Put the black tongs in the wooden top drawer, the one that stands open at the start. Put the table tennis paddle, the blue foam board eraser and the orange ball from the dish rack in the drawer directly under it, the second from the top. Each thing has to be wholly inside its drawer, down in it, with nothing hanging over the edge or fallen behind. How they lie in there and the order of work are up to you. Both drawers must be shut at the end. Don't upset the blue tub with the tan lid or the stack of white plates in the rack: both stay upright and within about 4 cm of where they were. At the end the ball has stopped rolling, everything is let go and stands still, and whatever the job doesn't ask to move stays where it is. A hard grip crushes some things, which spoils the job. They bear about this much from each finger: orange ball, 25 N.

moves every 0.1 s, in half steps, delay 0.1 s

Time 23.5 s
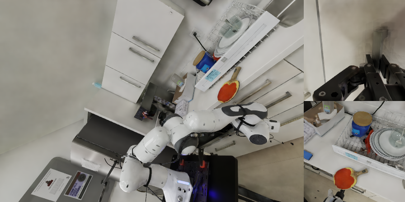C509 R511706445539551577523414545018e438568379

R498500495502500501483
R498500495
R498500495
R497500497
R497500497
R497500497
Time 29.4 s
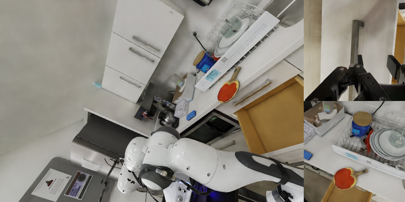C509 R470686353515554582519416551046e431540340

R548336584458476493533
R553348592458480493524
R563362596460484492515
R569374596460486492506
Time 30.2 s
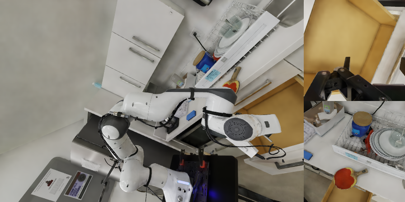C509 R493645384508580560500440580081e428494373

R596384587461488490500
R598386586461488490500
R603398591461488490500
R609408596461486490500
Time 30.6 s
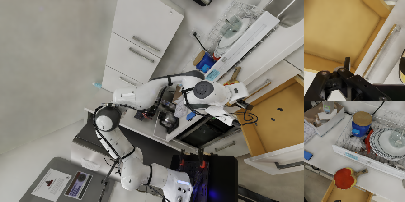C509 R506627401508589545491456589081e421485387

R613430604462488488500
R616450607462488488500
R613474610462488488500
R616494613462488488500
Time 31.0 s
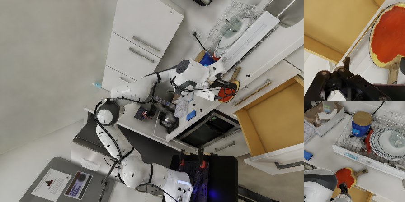C509 R518614420509595531482471594081e417483398

R615516611462490488500
R615530611464490489500
R605534597467490490500e547606581
R595534584469492491500
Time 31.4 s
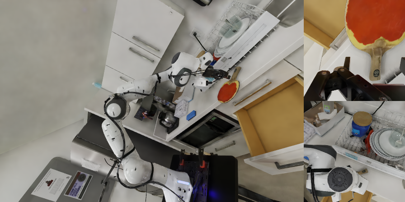C509 R528613439513598517475486596081e419490410

R579528557475494493500
R568522536480496497500
R552514515484496498500
R542510503487498500500
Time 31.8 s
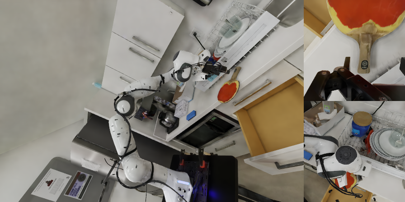C509 R535616450516598510472495596081e422498417

R534506495490498498500
R527506495492498499500
R523506496492498499500
R523506496492498499500
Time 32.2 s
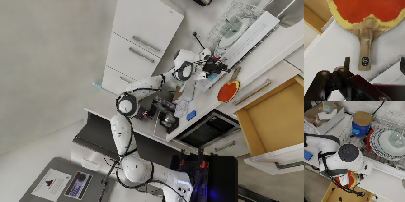C509 R537616450516598508472497596081e423501418

R522504498492500499500
R520500503
R516494508
R510492508
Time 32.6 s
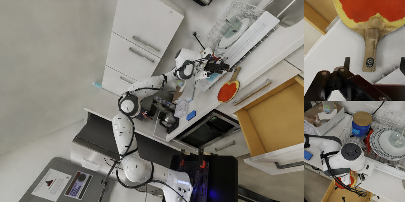C509 R539618449516599505472500596081e424503419

R504492506
R500494500
R497498497
R495500496
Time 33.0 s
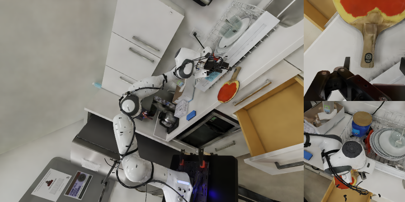C509 R540617450516599504472501596081e424504420

R494500498
R494500498
R494500498
R494500498
R494500498
R494500498
R496500499
hold
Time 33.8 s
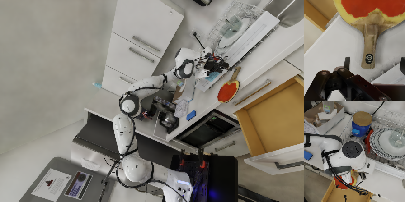C509 R540617450516599504472501596081e424504420

R497496501
R499496502
R499496502
R504516501
R509534503
R513554505503498499500
R519570507
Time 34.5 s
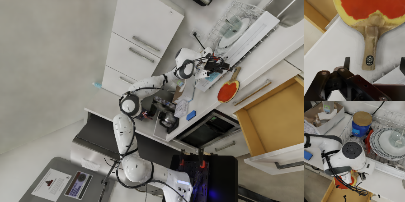C509 R539619449515599504472501596081e424505420

R522576508
R527574508
R530562511504498495500
R529552513504498495500
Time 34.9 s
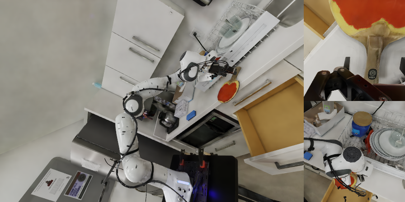C509 R538627448514599503472501596081e426509420

R527536514504498495500
R525524513505498493500
R521516512505498493500
R517512511506498496500
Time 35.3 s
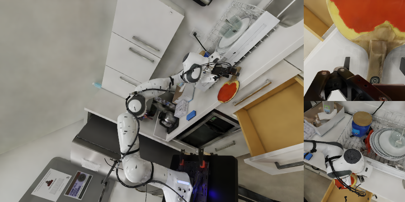C509 R538631448514599503472502596081e427512420

R514512509506498496460
R512512509506498496460
R512512509506498496460
R512512507506498496460
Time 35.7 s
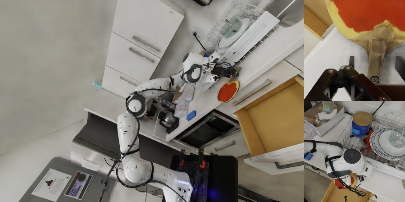C509 R539631449514599503472502596063e427512420

R511512506504498495460
R511512506504498495460
R510514502503498497460
R508514501503498497461
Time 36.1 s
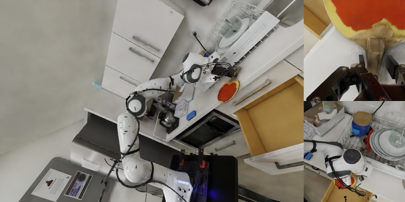C509 R539631449515599504472501596040e427512420

R508514501501498496461
R508514501
R507514503
R507514503
R507514503
R507514503
R508514501
R506490500
R506468500
R504456500
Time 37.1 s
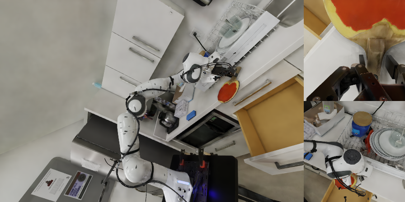C509 R539631449515599504472500596039e427512420

R503446499
R499452497
R494464493
R490476492
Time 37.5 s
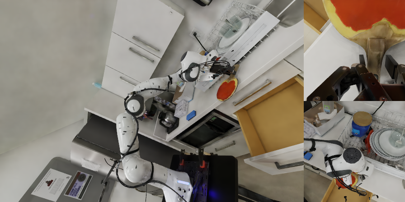C509 R541627450517598505472500596039e427510420

R489484494
R489486494
R491484495
R493484495
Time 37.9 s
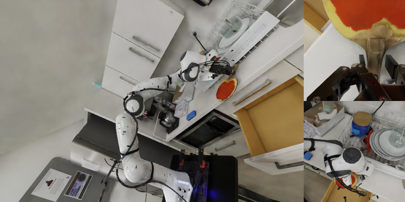C509 R540626450517598505472500596039e426509420

R493486497
R494492498
R494498498
R496502499
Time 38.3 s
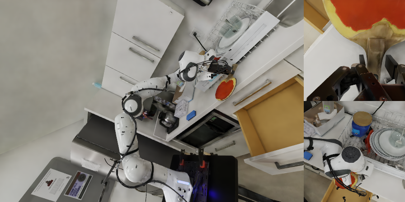C509 R540624449517598505471500596039e426507420

hold
hold
hold
hold
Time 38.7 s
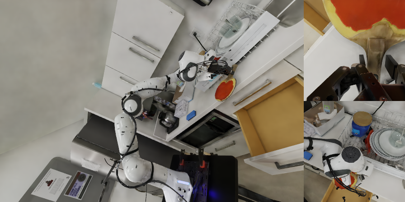C509 R539624449516599505471500596039e425507420

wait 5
R488496485500490500490
R474492467500480500490
R448490438502460501490
R428486418503446499490
R413484408505434498490
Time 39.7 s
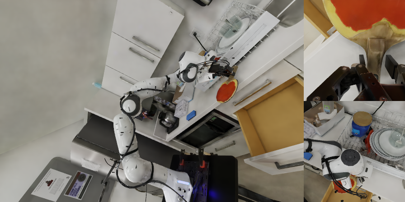C509 R536624444515599505459502591039e425504417

R403486406507428498490
R397486409505424498490
R396486412506424496490
R400486414504422495490
